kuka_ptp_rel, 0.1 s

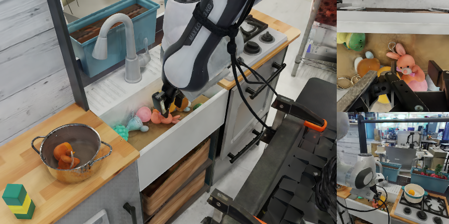R joints -16 69 4 -91 -10 166 1, 632 -119 135, 10 -1 -99, 11 99 0, 49. Camera 240 422 823, 41 -55 -72, -80 -60 0

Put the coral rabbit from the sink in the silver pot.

PTP_REL {A1 0.02, A2 0.94, A3 0.01, A4 1.07, A5 0.01, A6 -0.12, A7 -0.06}
GRIP(48.7)
